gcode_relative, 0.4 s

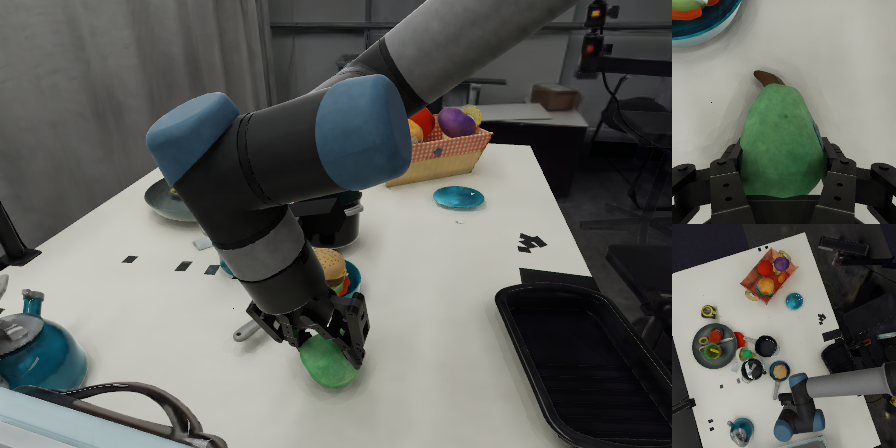R 592 50 33, -34 -17 -93, -93 20 30, 47. Camera 507 404 403, 19 -85 -49, -98 -21 -1

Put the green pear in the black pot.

G91 G1 X-0.6 Y0.8 Z22.4 A0.0 B0.0 C0.0 S6.8
